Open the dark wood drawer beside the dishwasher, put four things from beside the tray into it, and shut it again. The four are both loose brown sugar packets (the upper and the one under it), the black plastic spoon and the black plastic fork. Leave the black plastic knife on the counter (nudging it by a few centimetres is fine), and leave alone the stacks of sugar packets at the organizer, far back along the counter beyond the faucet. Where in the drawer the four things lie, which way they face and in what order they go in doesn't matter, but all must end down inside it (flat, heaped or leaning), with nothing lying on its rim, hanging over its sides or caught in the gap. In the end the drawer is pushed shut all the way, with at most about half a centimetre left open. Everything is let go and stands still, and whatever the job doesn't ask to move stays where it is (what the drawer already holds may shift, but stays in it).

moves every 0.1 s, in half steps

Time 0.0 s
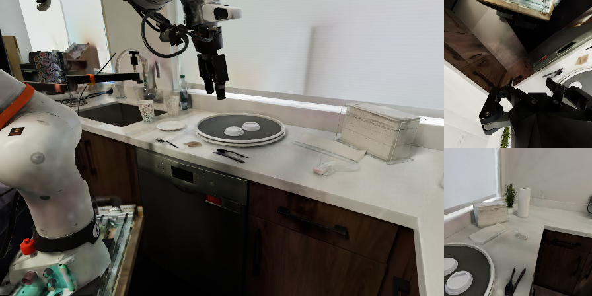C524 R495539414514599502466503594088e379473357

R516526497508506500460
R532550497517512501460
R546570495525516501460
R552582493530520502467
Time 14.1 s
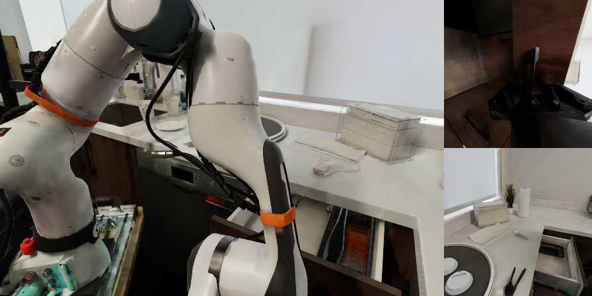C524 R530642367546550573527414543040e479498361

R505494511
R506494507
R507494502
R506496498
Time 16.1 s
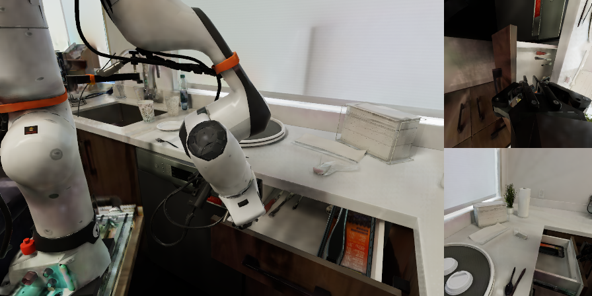C524 R522611391532582548542442570022e433467366

R493488596488500514500
R495488595488500514500
R497488597485500513500
R500488598485500513500
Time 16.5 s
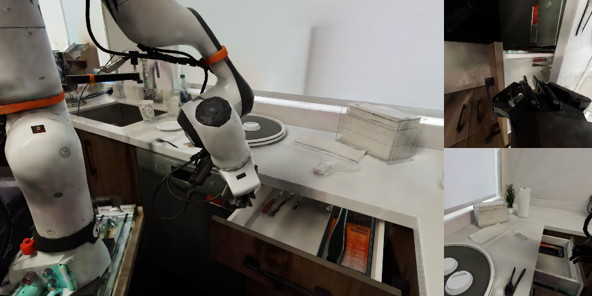C524 R519609402528586542544449574022e431467368

R501488602487502512500
R502490604487502512500
R502492604487502512500
R502494604486502515500
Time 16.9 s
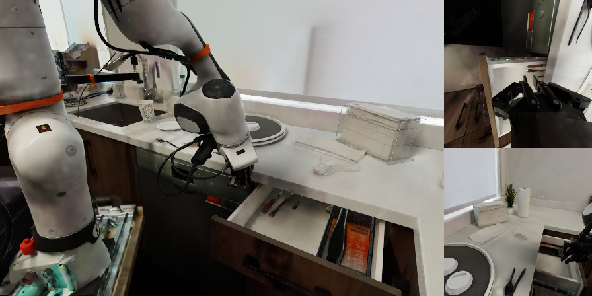C524 R518605418524591535546458578022e429467372

R499498602486504515500
R499502602484504515500
R499508601484504515500
R496512599484504517500
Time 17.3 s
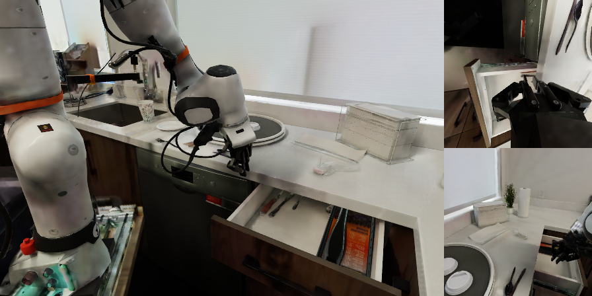C524 R517601433521593529546464581022e429467374

R494516600483504520500
R494518598480504523500
R497518595479504521500
R499520594477504521500
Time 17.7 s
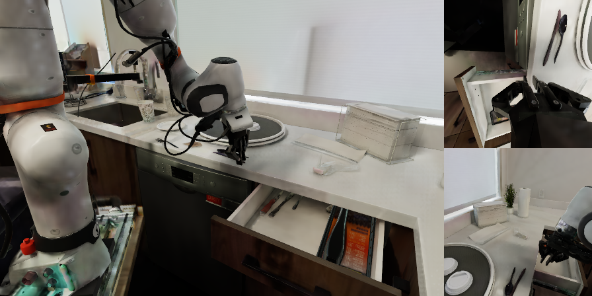C524 R515599448516596524548471583022e431468378

R499520594475504520500
R500520592475504520500
R502520591474504518500
R503522589472506519500
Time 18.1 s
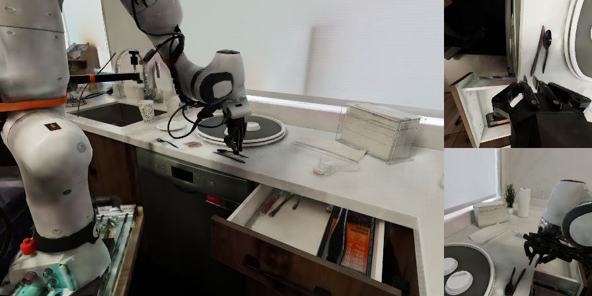C524 R514597461511598519549478585022e434470383

R505524580472506517500
R509526558475506514500
R512528547476504511500
R511528536478504511500
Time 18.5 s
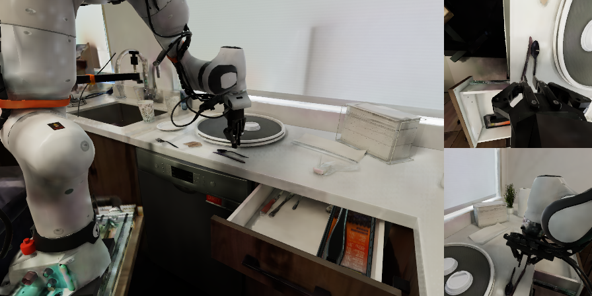C524 R513596474506599512550486586022e438473390

R509526531478504511500
R508526527478504509500
R508526521479504508500
R506528515479506508500
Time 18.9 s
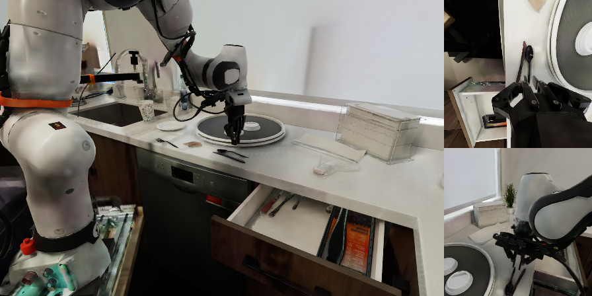C524 R512595480503599510550490586022e440475394

R507528510481506508500
R507528508481504506500
R506528507481504506500
R506526505481504506500
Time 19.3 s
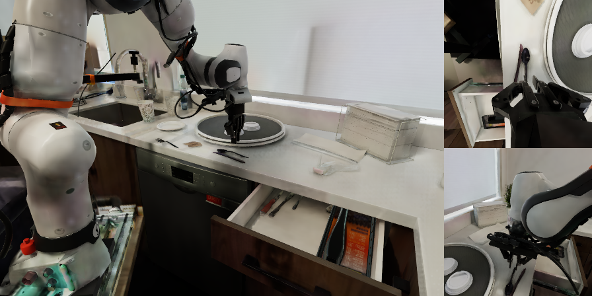C524 R512595483502600508550492586022e441477396

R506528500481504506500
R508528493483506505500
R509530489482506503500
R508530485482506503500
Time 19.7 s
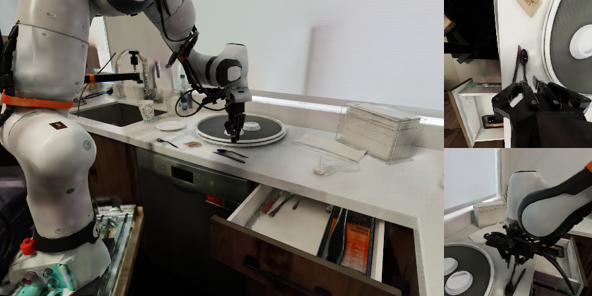C524 R512595484501600507550493586022e442478398

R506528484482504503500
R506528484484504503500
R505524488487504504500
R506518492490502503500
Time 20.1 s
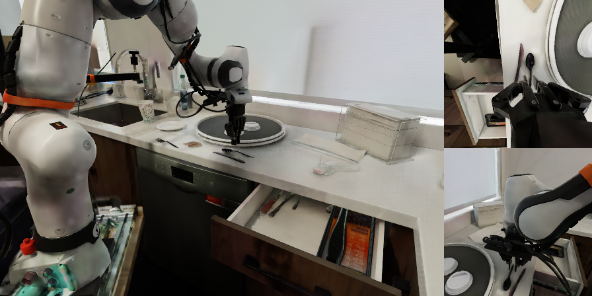C524 R513598483500600502552498586022e443479399

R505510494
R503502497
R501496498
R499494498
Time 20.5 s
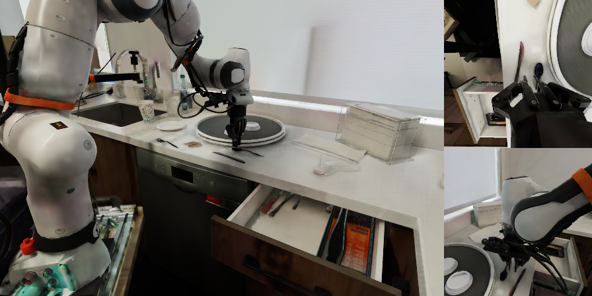C524 R514599483500600499552501585022e444481401

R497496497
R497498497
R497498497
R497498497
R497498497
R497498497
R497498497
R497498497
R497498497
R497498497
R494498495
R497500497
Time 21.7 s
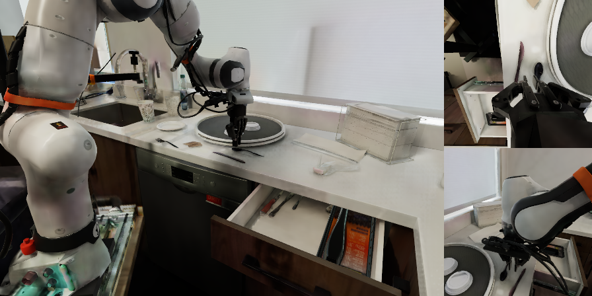C524 R514599483500600499552500585022e444480401

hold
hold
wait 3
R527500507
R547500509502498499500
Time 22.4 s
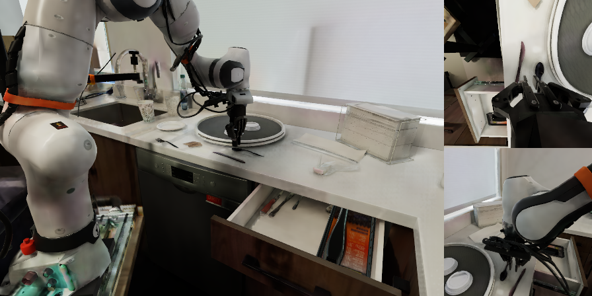C524 R514599482500600499552501585022e444480400

R551500512
R559504516500496500500
R558510518
R554512520499494502500
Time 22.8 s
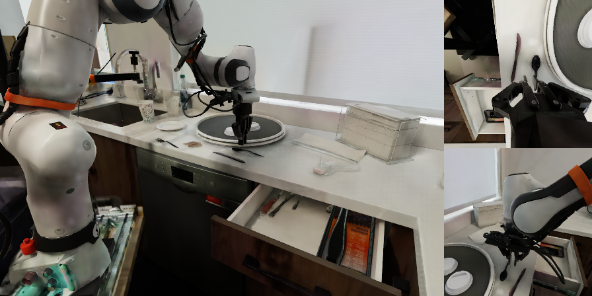C524 R520597482502600500551499586022e446481401

R549512519499494504500
R543512519499496504500
R539512518
R535510519
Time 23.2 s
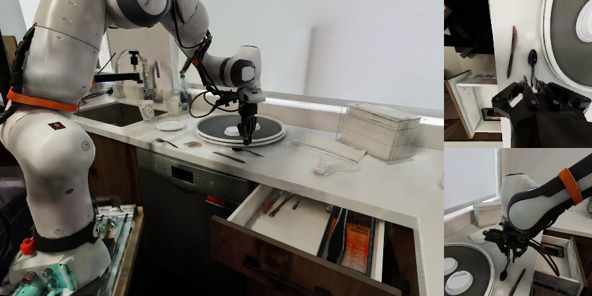C524 R525598483502600500550499586022e448483403

R532510518
R532510518499496504500
R527510515
R521510515
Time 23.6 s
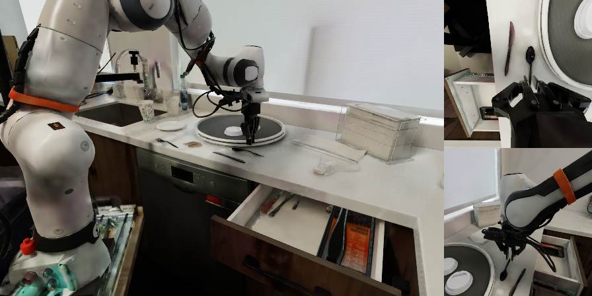C524 R528597483502600500550499587022e450485404

R516512512
R512510513
R512510511
R512510511
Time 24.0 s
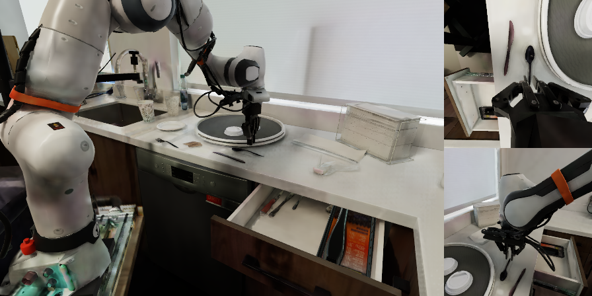C524 R528598484501600499549500587022e450486404

R510510512
R507508510
R500504508
R498500507
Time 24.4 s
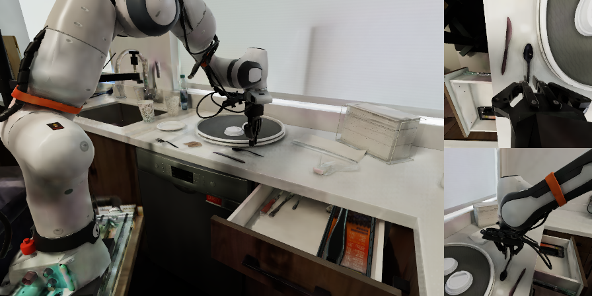C524 R530599485500600499549501587022e452488406

R495496504
R494496502
R496496499
R497498497
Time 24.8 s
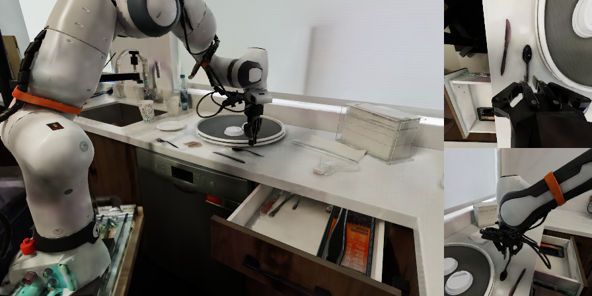C524 R530599485500600500549500587022e452488406

R497498497
R497498497
R497498497
R497498497
R497498497
R497498497
R497498497
R497498497
R497498497
R497498497
R497500497
R497500497
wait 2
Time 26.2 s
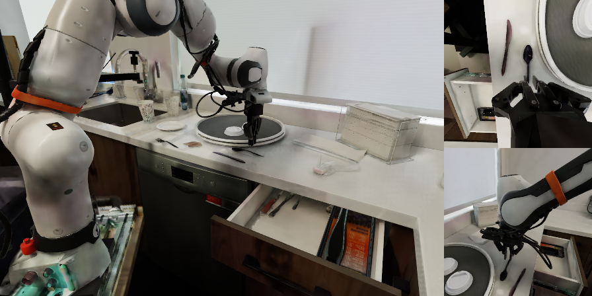C524 R529599485500600500549501587022e452487405

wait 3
R502520501500494500500
R503536503500488500500
R503538503502488499500
R508544506501490498500
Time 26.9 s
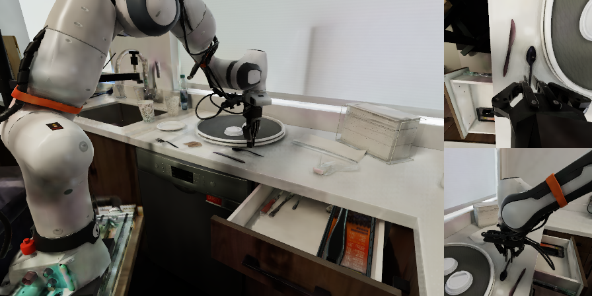C524 R528601484498600499546502589022e452488405

R513546509503494497500
R514542511
R514540512
R514536512
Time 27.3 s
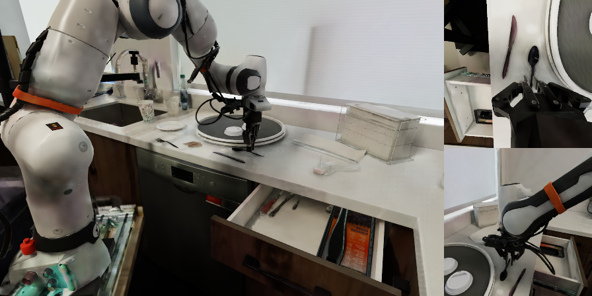C524 R528606484498600499545502590022e453489406

R514530512
R516524512
R514520511
R514520511
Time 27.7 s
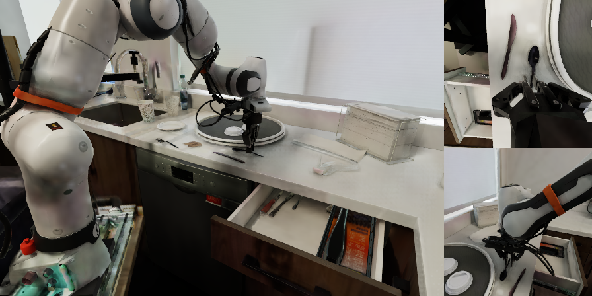C524 R528607484499600499544501590022e453489406

R514520511
R514524511
R511526509
R508526506
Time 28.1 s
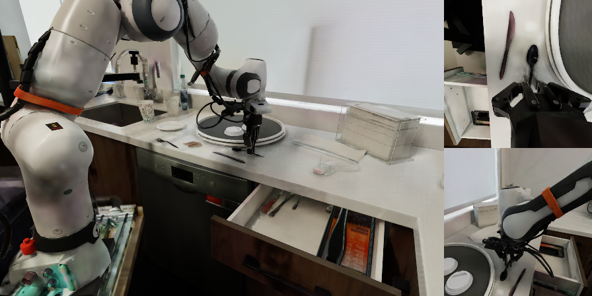C524 R528609484499600500544500590022e454490407

R508520506
R508512506
R508508506
R508512506
R508514506
R506514507
R506514507
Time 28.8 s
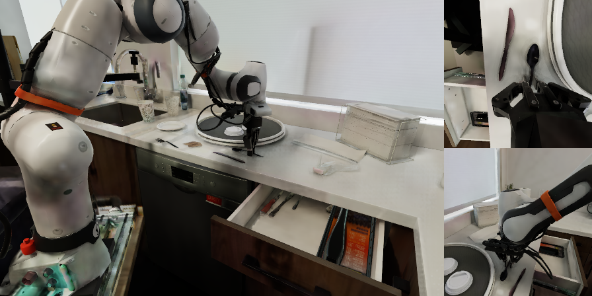C524 R529610484499600500544500590022e454491407

R506514507499500498478
R506514507499500498478
R506514505500500500482
R505514503498500501492
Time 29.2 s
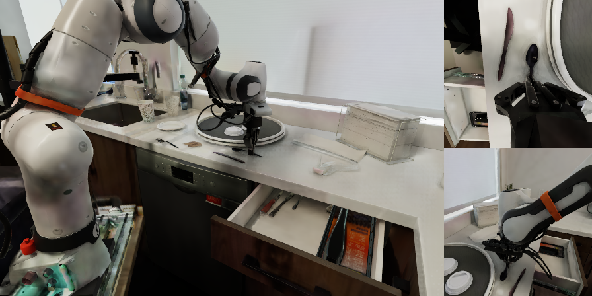C524 R529610485500600501544499590007e454491407

R504514501498500501493
R504514501498500501493
R504514501
R504514501
R504514501
R504514501
R504514501
R504514501
R504514501
R504514501
R504514501
R504514501
R504514501
R504514501
R504484501
R504454501
R506426477
R507400452
R506412421498502501493
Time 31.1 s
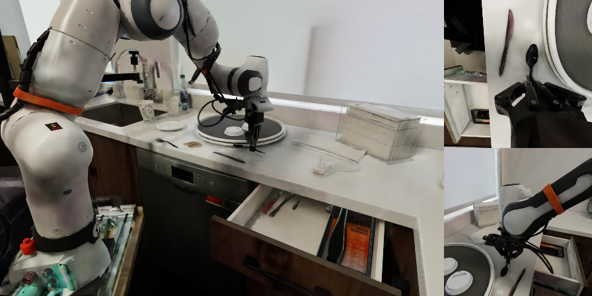C524 R531604483500600501544499590007e453489405

R503436399
R498464386496504501493
R493482383
R494488387498504501493
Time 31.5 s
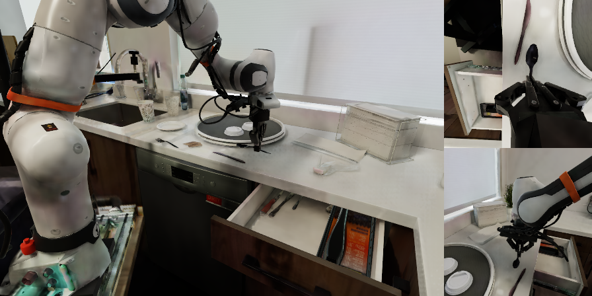C524 R533600469499600500546501589007e451483398

R495488393
R498486394
R498484394501504498493
R498482396
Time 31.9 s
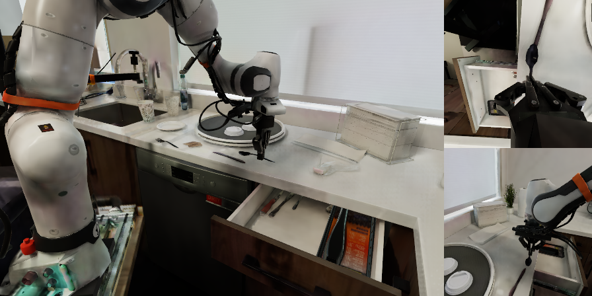C524 R534601454499600499547502588007e449479392

R499482398
R499482398503504497493
R498484401
R498484401503504497493
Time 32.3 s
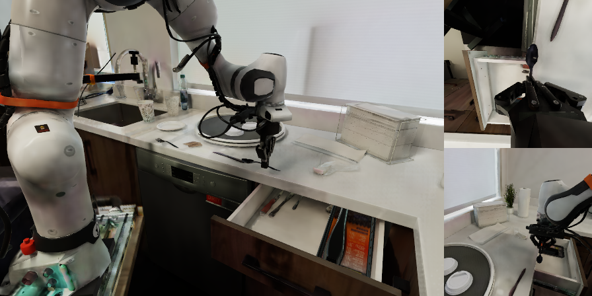C524 R535602439499600499549502587007e447476386

R498484401
R498484402504504499493
R500484402
R502486401503504497493
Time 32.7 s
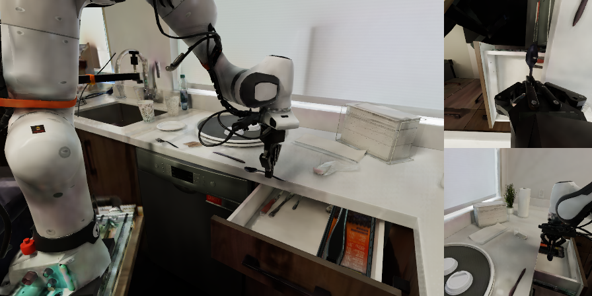C524 R536602424499600499551502586007e446474382

R503486405
R502496408503504497493
R502506410503504497493
R504514413503504497493
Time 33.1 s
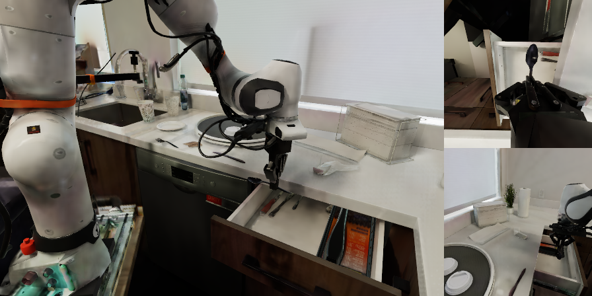C524 R537604410499600499552501585007e445472378

R506534427
R508550441
R511562453
R515576466
